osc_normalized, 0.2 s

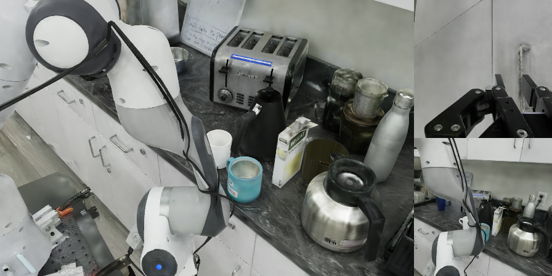R 401 -90 85, 51 59 -62, 71 12 70, 28. Camera 88 -651 925, 43 63 -65, 83 -56 0

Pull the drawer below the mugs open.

[0.002, -0.001, 0.001, 0.003, -0.002, -0.003, 0.37]
